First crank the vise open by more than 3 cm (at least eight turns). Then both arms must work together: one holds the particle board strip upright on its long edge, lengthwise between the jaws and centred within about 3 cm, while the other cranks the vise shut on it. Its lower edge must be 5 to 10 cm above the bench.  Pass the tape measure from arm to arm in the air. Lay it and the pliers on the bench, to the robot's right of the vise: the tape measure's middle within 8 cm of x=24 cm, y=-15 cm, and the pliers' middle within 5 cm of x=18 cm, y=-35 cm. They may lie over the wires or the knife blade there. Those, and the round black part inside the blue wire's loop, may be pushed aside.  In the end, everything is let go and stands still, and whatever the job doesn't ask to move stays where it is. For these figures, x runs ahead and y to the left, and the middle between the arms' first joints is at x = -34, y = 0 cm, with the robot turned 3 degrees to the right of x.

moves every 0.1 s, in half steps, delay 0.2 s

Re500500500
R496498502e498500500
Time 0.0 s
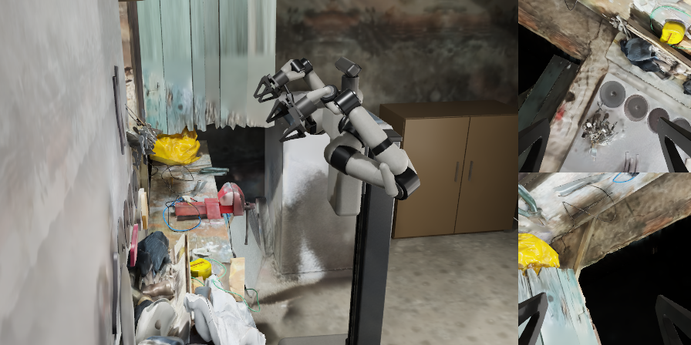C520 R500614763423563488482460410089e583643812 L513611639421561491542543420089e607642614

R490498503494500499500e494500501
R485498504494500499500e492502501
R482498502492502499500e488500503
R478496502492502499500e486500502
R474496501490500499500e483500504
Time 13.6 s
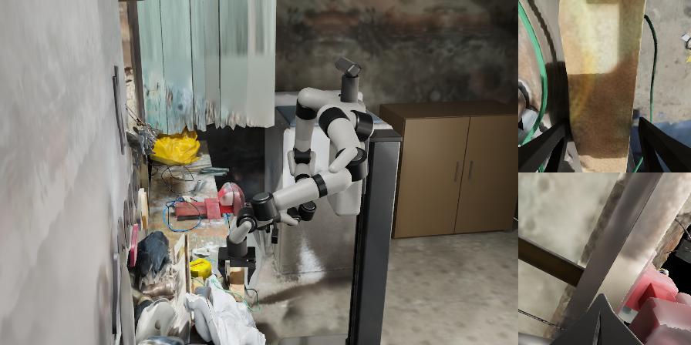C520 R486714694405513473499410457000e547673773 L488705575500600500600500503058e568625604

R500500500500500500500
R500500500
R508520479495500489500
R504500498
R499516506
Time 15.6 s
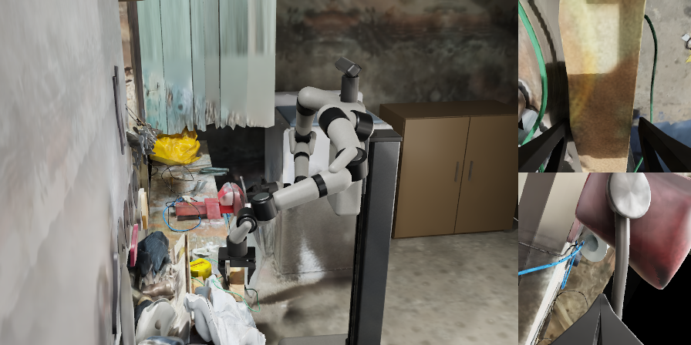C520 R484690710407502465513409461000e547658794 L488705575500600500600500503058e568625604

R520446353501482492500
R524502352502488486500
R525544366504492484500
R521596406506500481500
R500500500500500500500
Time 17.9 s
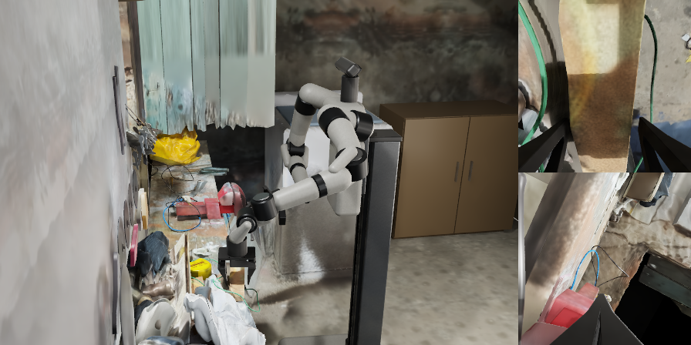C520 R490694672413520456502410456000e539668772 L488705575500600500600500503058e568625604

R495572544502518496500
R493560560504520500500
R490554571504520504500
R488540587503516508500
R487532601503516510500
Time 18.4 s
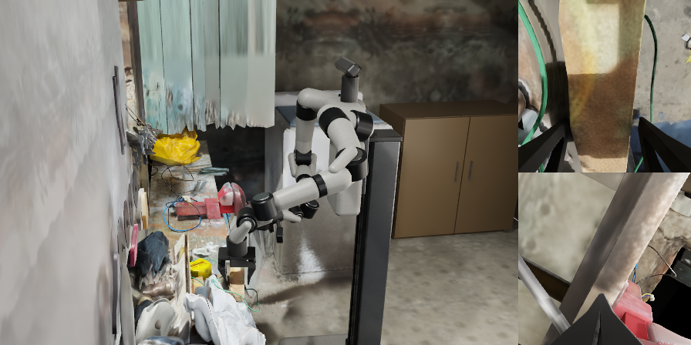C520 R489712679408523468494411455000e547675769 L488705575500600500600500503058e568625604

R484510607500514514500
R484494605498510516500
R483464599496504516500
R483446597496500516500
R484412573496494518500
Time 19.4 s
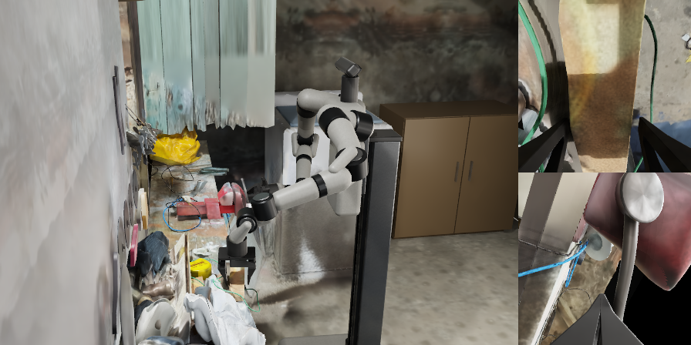C520 R484692711406502467512408462000e550660794 L488705575500600500600500503058e568625604

R510428411502484498500
R514446389500484496500
R517482379501488492500
R519514383505492489500
R519556401506496485500
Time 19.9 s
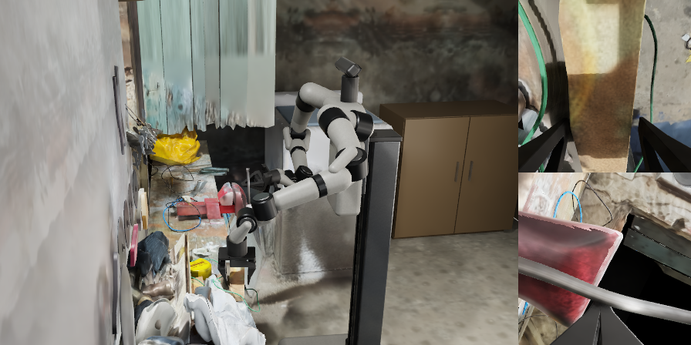C520 R487676689411506455513409462000e542657789 L488705575500600500600500503058e568625604

R519576416506500485500
R514602449506506485500
R507610475506510487500
R499604508505514489500
R499596530505516491500
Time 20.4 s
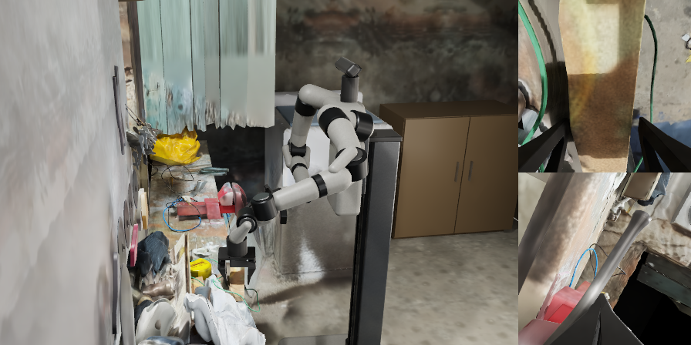C520 R491696671412520456501410456000e542670773 L488705575500600500600500503058e568625604

R494574550504518496500
R491568561504520498500
R490552575504518504500
R488546587503518508500
R485528599503516512500
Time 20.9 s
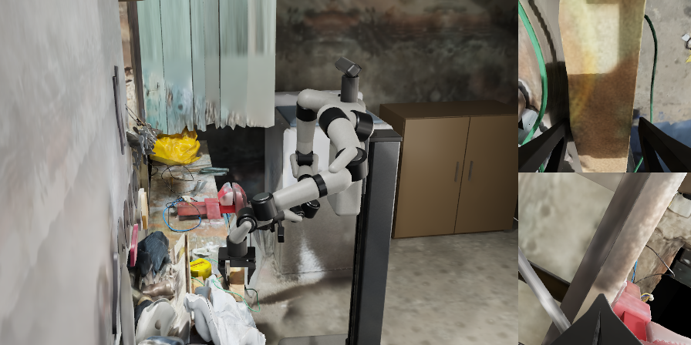C520 R490712679408523467494411455000e549675770 L488705575500600500600500503058e568625604

R484516605500514514500
R484490605498508516500
R484472605498506516500
R484440591498500518500
R483416581496496518500
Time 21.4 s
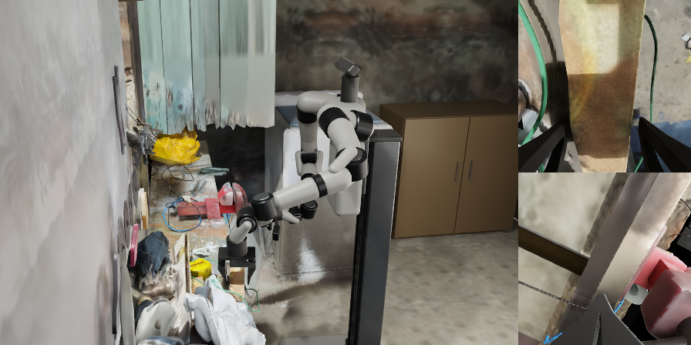C520 R487713699404512474500409458000e554674779 L488705575500600500600500503058e568625604

R485392549496490516500
R490384521498486514500
R493386487499484510500
R500396466501482506500
R505412434502482502500
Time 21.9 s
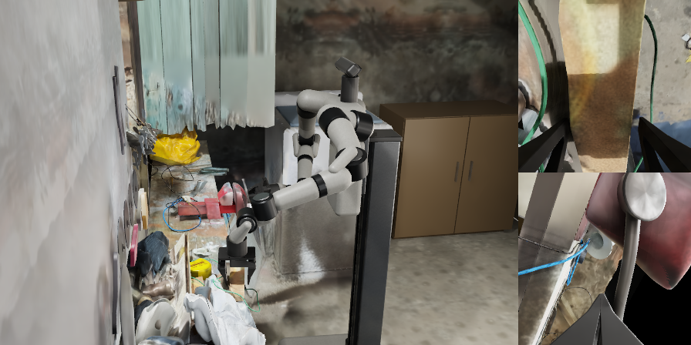C520 R485692711406501467512408462000e551661795 L488705575500600500600500503058e568625604

R509422415502482500500
R507452438500490500500
R501472476498496504500
R500496498
hold
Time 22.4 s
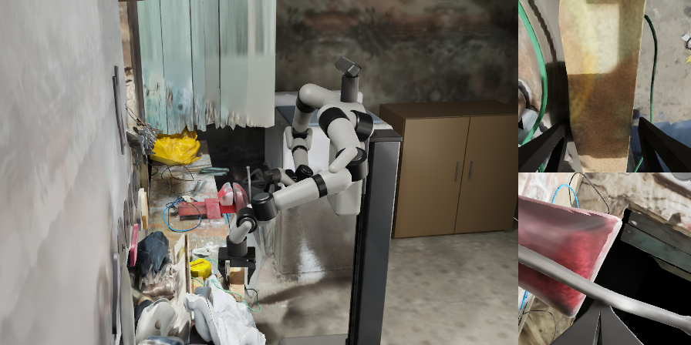C520 R487675697410502456516408463000e544654795 L488705575500600500600500503058e568625604

hold
R504498486502498500500 L500500502500500500460
R506496468502496498500 L500500500500500500460
R511504441503494494500 L500500500500500500460
R515508419503492490500 L502500500500500500460
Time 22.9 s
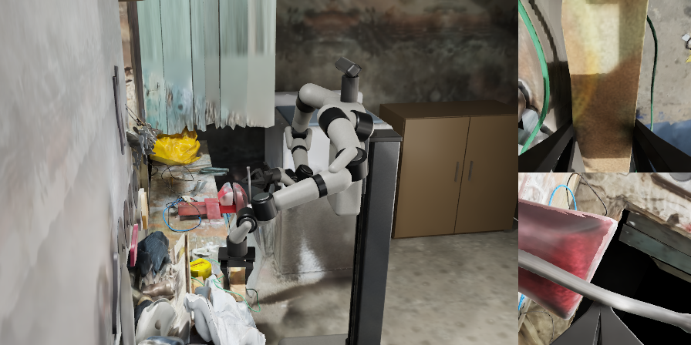C520 R487675696410503456516409463000e543655793 L488705575500600500600500503044e568625604

R518534407506494487500 L500500500500500500460
R519554405506498485500
R517582421506502483500e497550419
R512598443506506485500e508546426
R506608483506510487500
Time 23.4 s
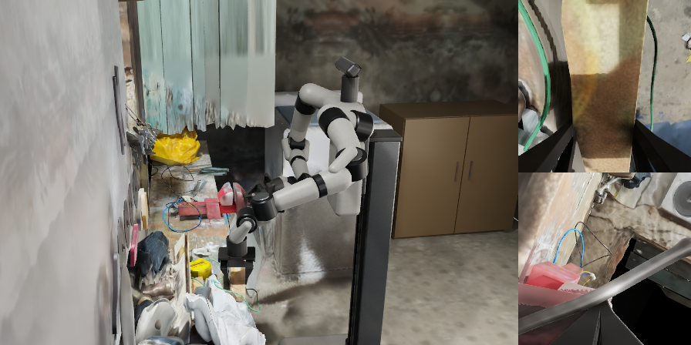C520 R490683677412514454508409458000e541664780 L488705575500600500600500503044e568625604

R503612508504514486500
R494590532503518492500 L501500506
R493574546505520494500 L503500510
R491556559504520500500 L506498517
R488552571504518504500 L509498527
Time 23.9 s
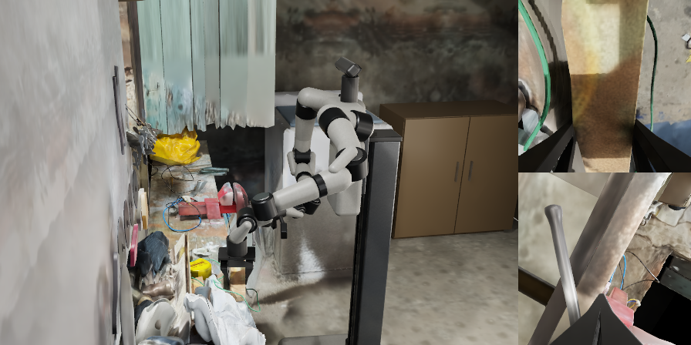C520 R492708675411524462496411454000e546674770 L488705575500600500600500504044e569624604

R486540587501516508500 L509496531
R485532601501518510500 L509494529
R484510605500514514500 L507480527
R485492601498510516500 L507466527
R483462597496504516500 L502440518
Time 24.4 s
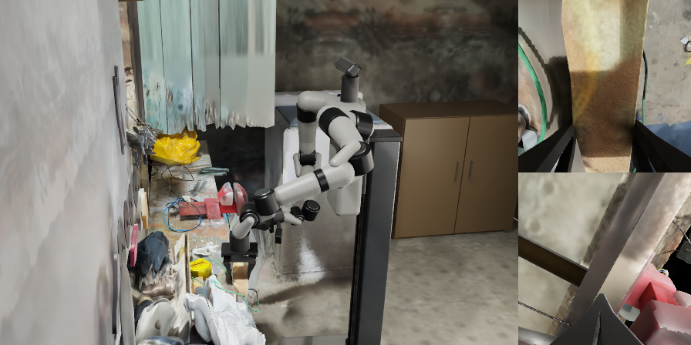C520 R489715692405516473497410456000e552675775 L490704582500600500600500504044e571619603

R482444593496500516500 L493418511
R482412570496494518500 L473408529
R482392552496492516500 L460410552
R488382515496486514500 L440420584
R493386489499482512500 L429426595
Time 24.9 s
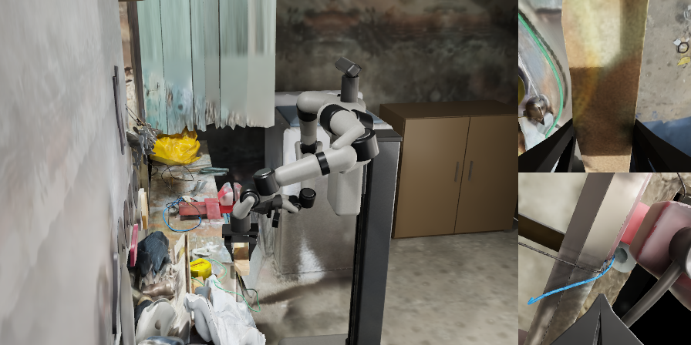C520 R488703710404505471507408461000e554667790 L489690588501600499600499505044e573611603

R498400460501482506500 L422430602
R505406436500482502500 L422432604
R510428407500484498500 L427436611
R514446389502486496500 L434440620e432500529
R517486379503488490500 L446454627502494502490e430486534
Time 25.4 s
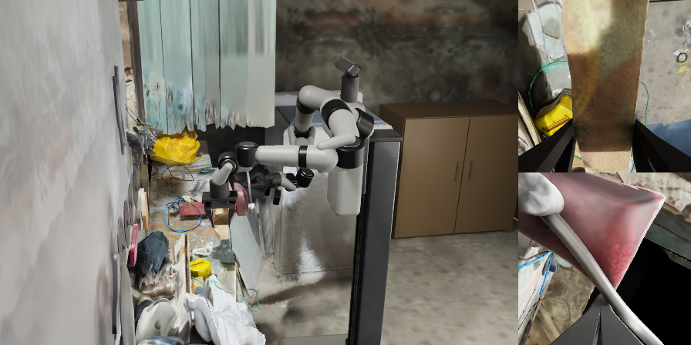C520 R488680704409503459514409461000e547655796 L473674611501600500600499505044e564616606

R517514383503490488500 L448454625502484502490
R519556401506496485500 L452458621500480504490
R519576416504500482500 L463472633500482502490
R514602447506506483500 L470484640500484500490e424470564
R507610473506510485500e520542444 L467476633500484502490
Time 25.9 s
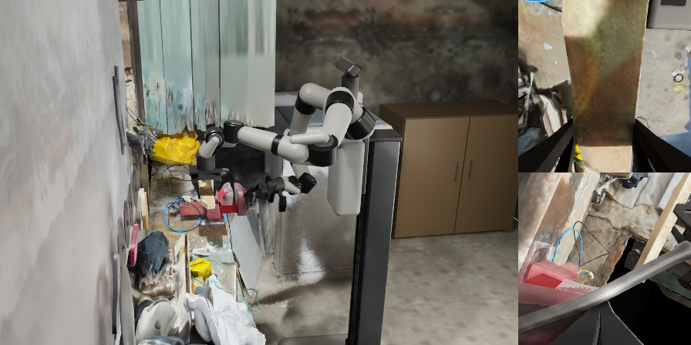C520 R491683677413513453509409458000e540664781 L461666641500600500599500517044e547616615

R499604508505514489500e520530466 L465468615499486506490
R495590530505516492500 L470474603500488504490
R493574547502518496500 L484486571500492500490e464466554
R489568559504520498500 L491490545500494500490e478468538
R490550573504518504500 L492486517
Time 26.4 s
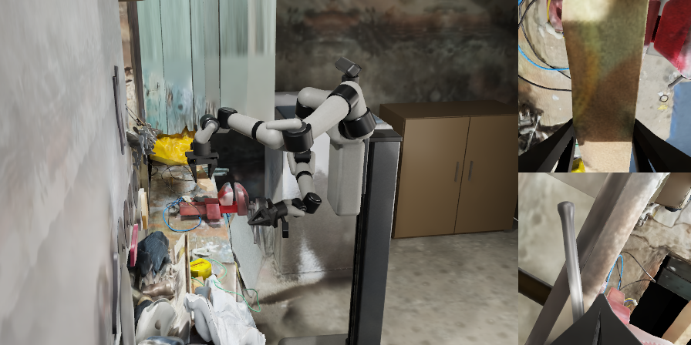C520 R492708676410524463495411454000e546674771 L455664672501600501595499530044e531611631

R489544585503518506500 L494490503
R485528597501516510500 L498494500
R485516603501512512500 L498496498e501472506
R482490605498508514500 L498496498e503466508
R483472603496506516500 L496490498
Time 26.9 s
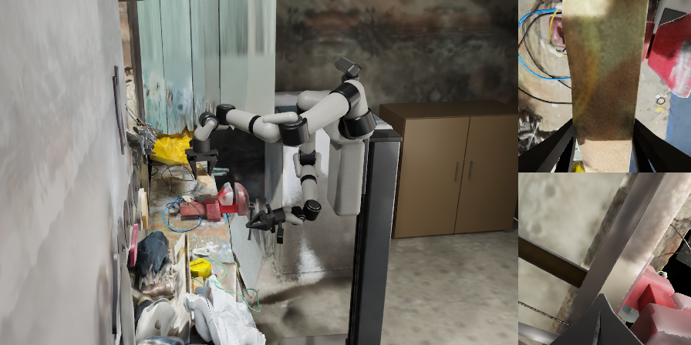C520 R490715691406517472497411455000e552675775 L454663674500600501595500532044e529608635

R484442591496500518500 L496492500
R483420579496494516500
R485394547496488514500 Le503470510
R488382521496486514500 Le503466512
R489420507499492510500e489460531 L498496500
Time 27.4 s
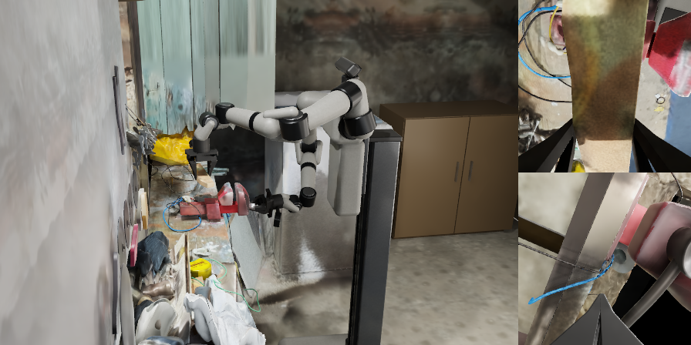C520 R488700712405505469509408461000e554665791 L454663674500600501595500532044e529604636

R492470503501498506500
L502504500
L502504498
hold
hold
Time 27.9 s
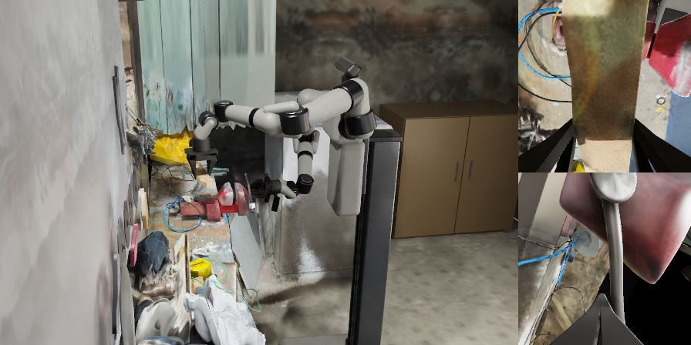C520 R487690712406500465514409462000e552658798 L454662674500600500595500532044e529601637

hold
R500488496500498500500
R503474492498494500500
R505452474498490500500
R504432462498488502500
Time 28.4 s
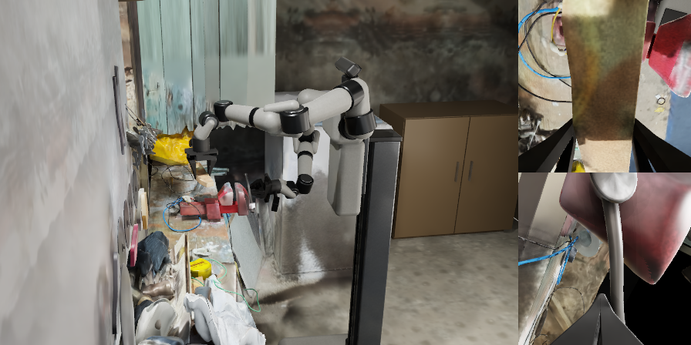C520 R487690712406501465514409462000e551658798 L454662674500600500595500532044e530601637

R510426431500484500500
R512428407502482498500
R517454385501484492500
R518480377501488490500
R521522386504492486500
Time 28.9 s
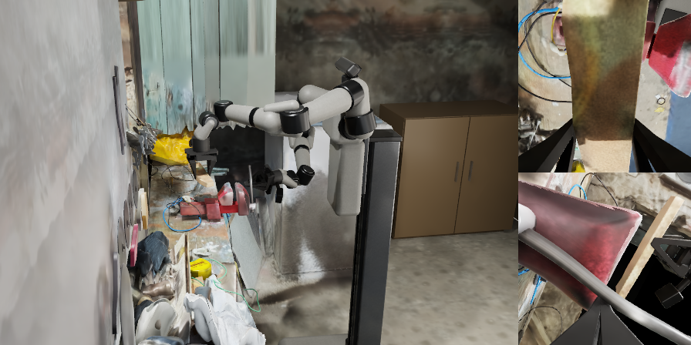C520 R489677695411506454514409461000e545656794 L454662674500600500595500532044e530601637

R522548396504494484500e475548415
R519578422504500482500e491548420
R515594441504504482500
R506606481506510485500
R503612508506514487500
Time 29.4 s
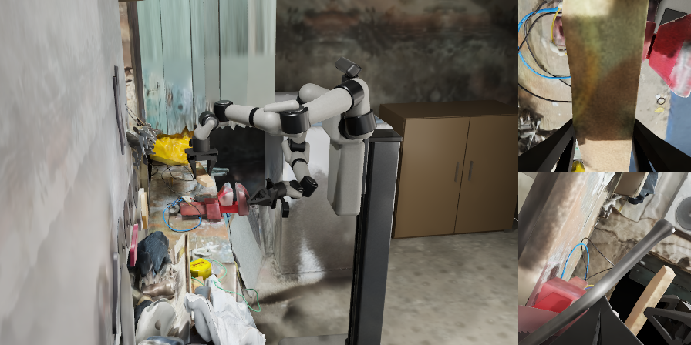C520 R493688674414518452506410457000e541666778 L454662674500600500595500532044e530601637

R498588532503516492500
R497572544505518494500
R494556558504518500500
R491550567502518504500
R489538583501516508500
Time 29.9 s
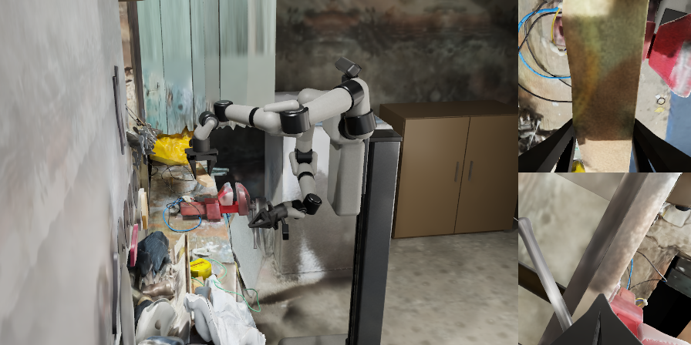C520 R493710677411525463494412453000e548674772 L454662674500600500595500532044e530601637

R487530597501516510500
R485510603499512512500
R485494601496508514500
R483462595494502515500
R484442593494500515500
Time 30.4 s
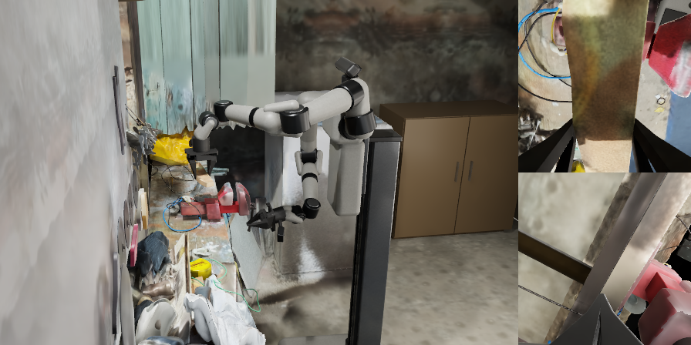C520 R491715696406516471499410456000e554674779 L454662674500600500595500532044e530601637

R484410569496494516500
R485390549496490516500
R488382515495486511500
R493386491497484510500
R501398458500482504500
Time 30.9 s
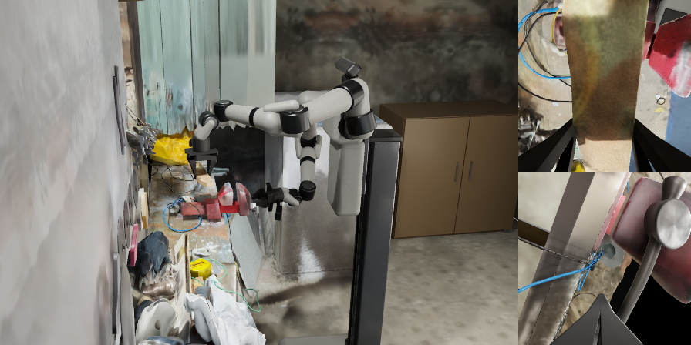C520 R488694713406503465512408462000e553661796 L454662674500600500595500532044e530601637

R507404432500482502500
R510426407500482496500
R514446389501484494500
R519484381501488490500
R521512380503490488500
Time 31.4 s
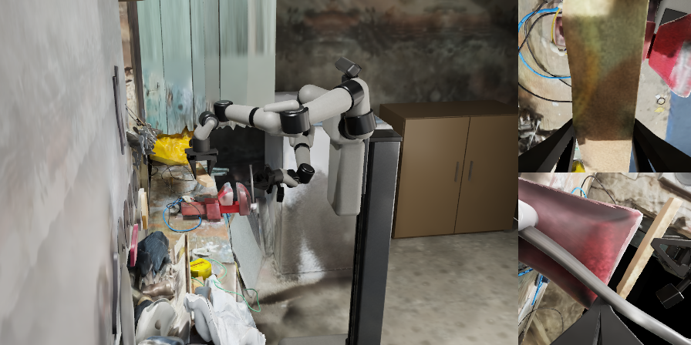C520 R490677696412508452513409461000e545654795 L454662674500600500595500532044e530601637

R521554398506496485500e477554415
R520574414504500482500e491554417
R516596445504504482500
R511606471506508485500
R503602506505512489500
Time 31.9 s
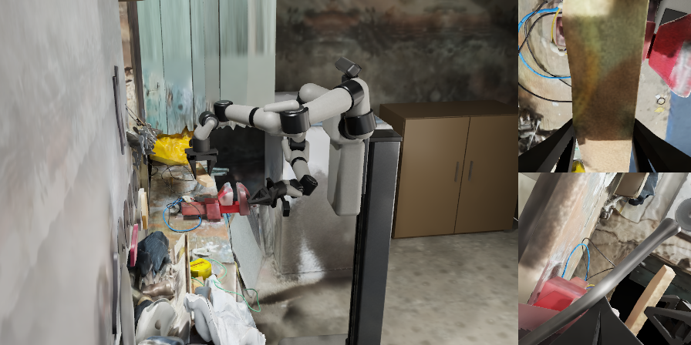C520 R494688674415519450505410457000e541665779 L454662674500600500595500532044e530601637

R499594528505516491500
R495572546504518496500
R494564556504518496500
R490548569502516504500
R489544581501518506500
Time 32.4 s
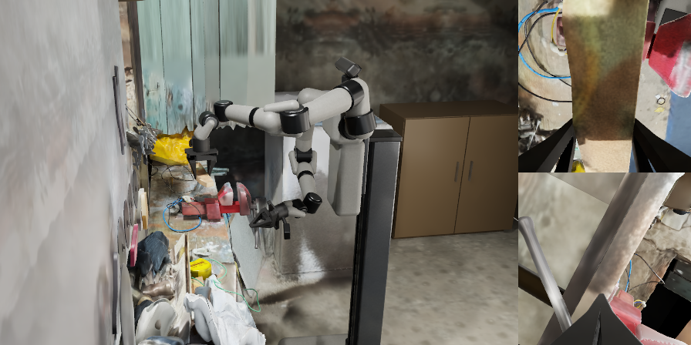C520 R494710677412526460495412453000e548673773 L454662674500600500595500532044e530601637

R487530595501516510500
R485516601499512512500
R485490603496508514500
R483470603496506514500
R487478565499504510500
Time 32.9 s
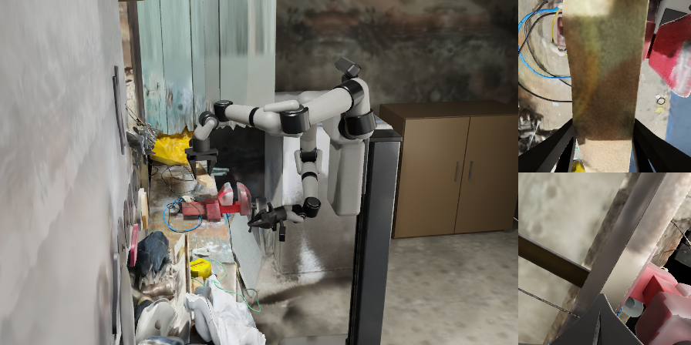C520 R492715698406516469499410456000e554673780 L454662674500600500595500532044e530601637

R489494531
R493498507
R496496504
R496496504
R496498504
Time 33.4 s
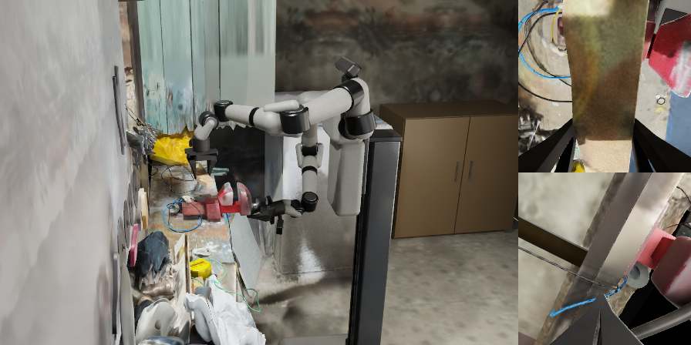C520 R491713706406512470502410456000e555670787 L454662674500600500595500532044e530601637

R496498504
R498498502
R498496502
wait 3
R497486510498498502500
R496476520497498506500
R493448527497494510500
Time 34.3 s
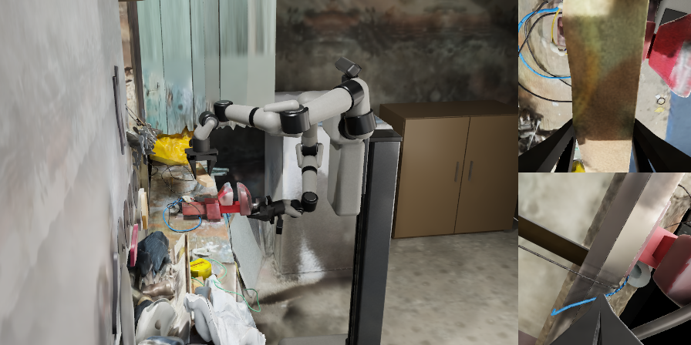C520 R490713707405513470501410457000e555668789 L454662674500600500595500532044e530601637

R492434533495492509500
R494408521495486509500
R499394508497484510500
R502392480499482508500
R509406459500480502500
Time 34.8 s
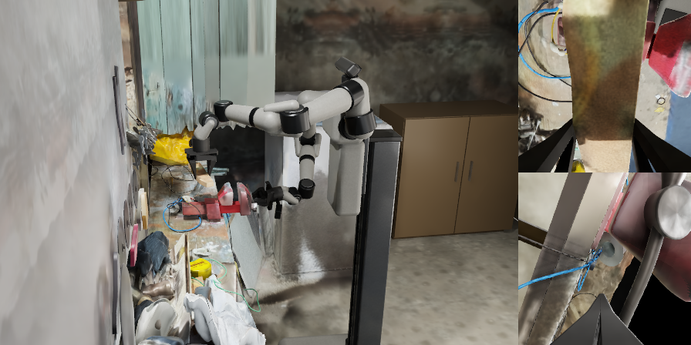C520 R489693712407504463511408463000e552659797 L454662674500600500595500532044e530601637

R516426427502480496500
R519432403502480496500
R523464384503482490500
R526488374503484488500
R527528380504488486500
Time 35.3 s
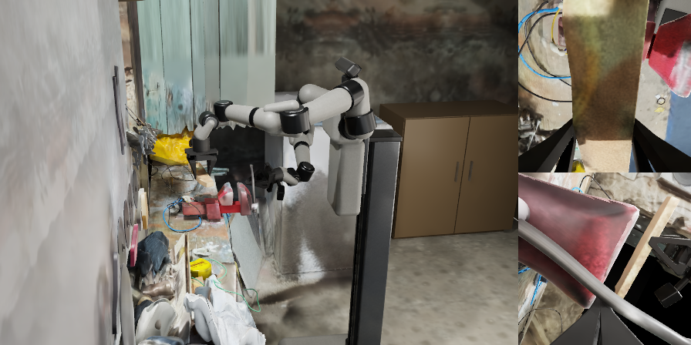C520 R490677699412507453513409461000e546652797 L454662674500600500595500532044e530601637

R526556390506492485500
R525588416508498483500
R523606438508502483500e510556429
R515616473508508485500e520546450
R510618503508510487500
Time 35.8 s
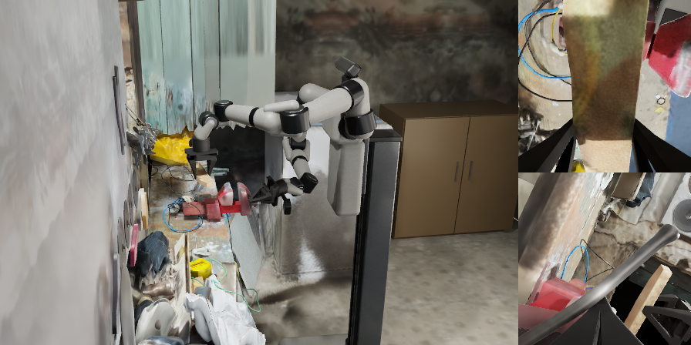C520 R494687675416519449505409458000e541665781 L454662674500600500595500532044e530601637

R510596523507512491500
R506582537507514493500
R502568551504516496500
R499562562504516500500
R497550580504514504500
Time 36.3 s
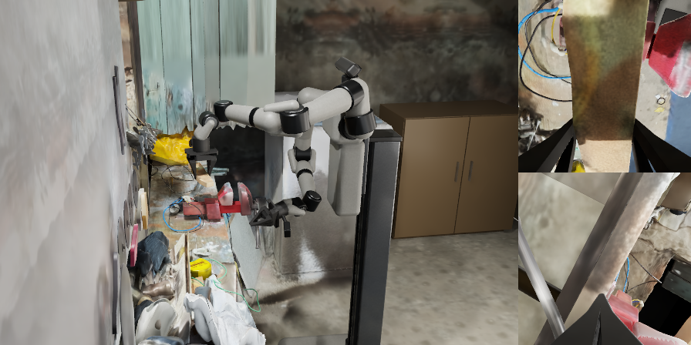C520 R494708677413526459495411454000e547672774 L454662674500600500595500532044e530601637

R496544594503512506500
R493526600501510508500
R491506600499508510500
R492474594496502514500
R490452591494498513500
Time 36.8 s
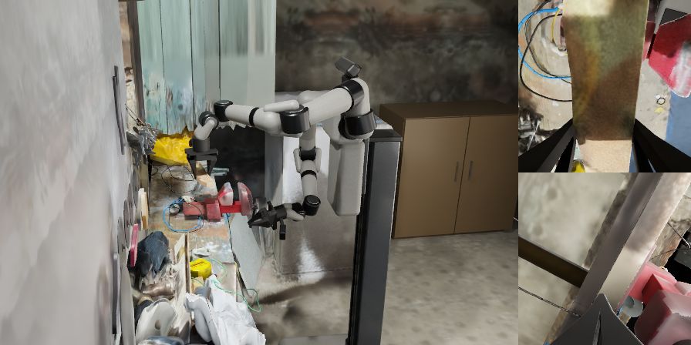C520 R492714698407517467499410456000e553670783 L454662674500600500595500532044e530601637

R490424571494492513500
R491400549496488514500
R496390514497484510500
R504394486497482506500
R507406454500480502500
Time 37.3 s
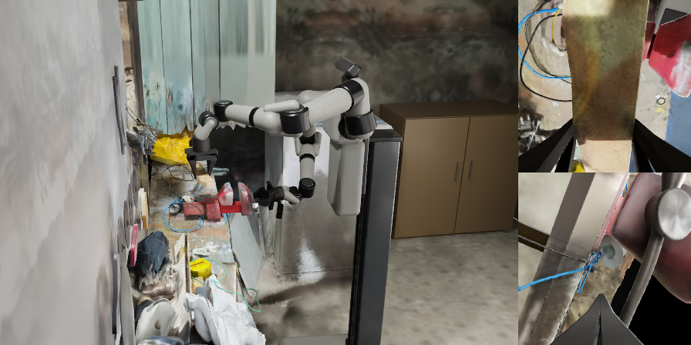C520 R490697713408506462510408462000e553659797 L454662674500600500595500532044e530601637

R514414431500480500500
R519436405502482496500
R522454388503482492500
R526490376503484488500
R526520378506488487500
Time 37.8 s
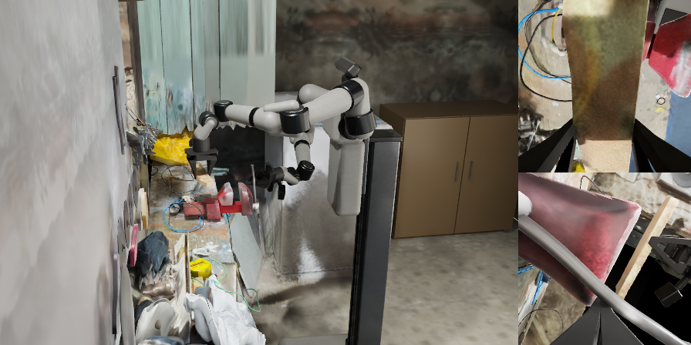C520 R491676697414509450513409462000e545651797 L454662674500600500595500532044e530601637

R528560392508492483500
R528580409508496483500e493562419
R523610440508502483500e509558433
R520620464508506483500
R514612498508510485500
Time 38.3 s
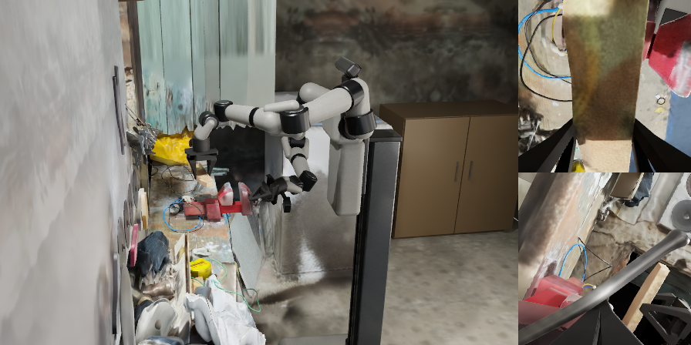C520 R494686675417519448506410458000e540663782 L454662674500600500595500532044e530601637

R508602521507512489500
R504580539505514494500
R502576551507516495500
R504550535506510497500
R506528515
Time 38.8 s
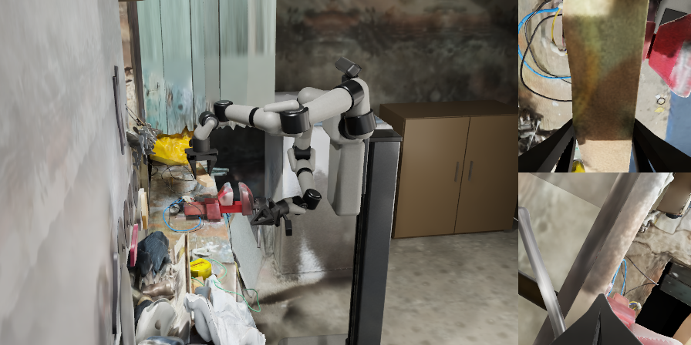C520 R495709678413527458494411454000e546672775 L454662674500600500595500532044e530601637

R506512503
R506510501
R506510501
R506510501
R506508501
R504506498
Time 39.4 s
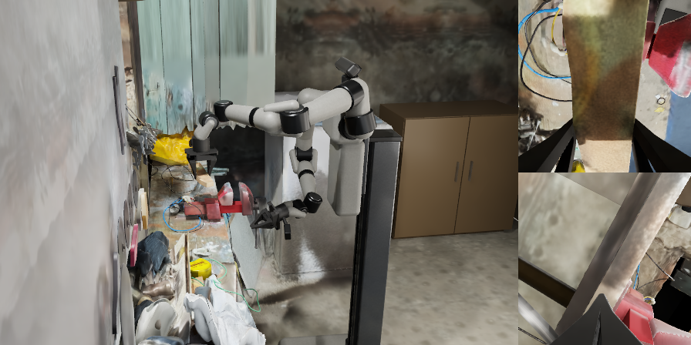C520 R495712680413528460493412453000e548673775 L454662674500600500595500532044e530601637

R502504500
hold
hold
hold
R499506508
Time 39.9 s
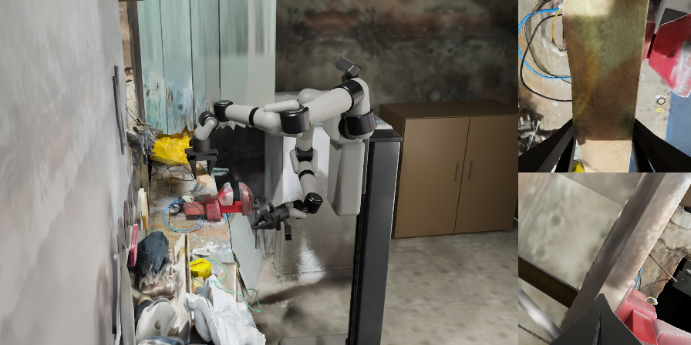C520 R496713680413529460493412452000e549673775 L454662674500600500595500532044e530601637

R498512518500504502500
R496520540502508504500
R494526556501510506500
R487522579501510510500
R486514593499510512500
R483492601496508514500
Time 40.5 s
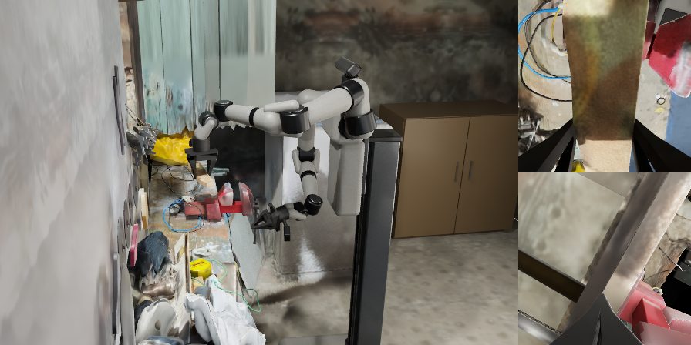C520 R495716688410524463496411454000e551672780 L454662674500600500595500532044e530601637

R483474601496504514500
R483454583496500514500
R483444566496498514500
R485442541495496511500
R485450527497496510500
